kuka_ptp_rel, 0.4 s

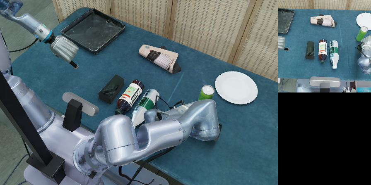R joints 53 -88 14 -102 -4 84 -100, 411 -315 82, -12 -22 -97, 99 7 -14, 59, tips -35 90 120, -48 139 134, -49 80 93, -60 80 76, -71 82 58. L joints -64 -46 25 -80 136 64 -2, 332 323 172, -1 26 -97, 6 -96 -26, 87, tips 21 70 139, 34 146 151, 41 67 105, 50 71 82, 65 73 70. Camera -212 -408 1060, 51 33 -80, 54 -84 0

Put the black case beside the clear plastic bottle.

R: PTP_REL {A1 -3.90, A2 10.84, A3 -15.27, A4 -9.59, A5 -31.43, A6 -13.24, A7 5.59}
R: GRIP(36.4)
L: GRIP(93.5)
